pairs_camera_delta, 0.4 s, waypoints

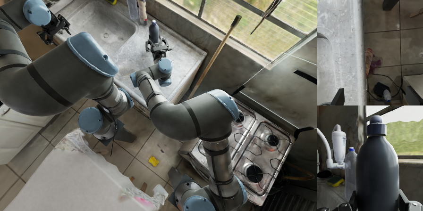R -27 -427 937, -21 -96 19, 98 -20 6, 59. L -498 -343 803, -1 25 97, -63 75 -20, 88. Camera 1821, 0 -27 -96

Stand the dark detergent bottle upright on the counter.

R: position x=+0 y=+4 z=+10 rotation rx=-0.1 ry=+0.0 rz=+0.0 grip=+29 | L: position x=+0 y=+0 z=+0 rotation rx=+0.1 ry=-0.1 rz=+0.1
